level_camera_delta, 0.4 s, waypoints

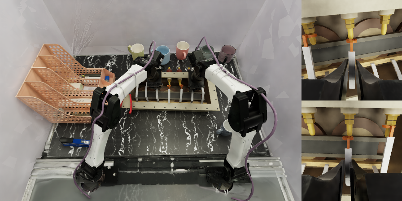R 206 748 511, -1 93 36, 100 3 -4, 10. L 20 745 524, 24 89 38, 97 -21 -11, 10. Camera 847, -2 86 51, 100 2 0

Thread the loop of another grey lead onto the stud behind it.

R502503516505501498490 L499502513506499500490
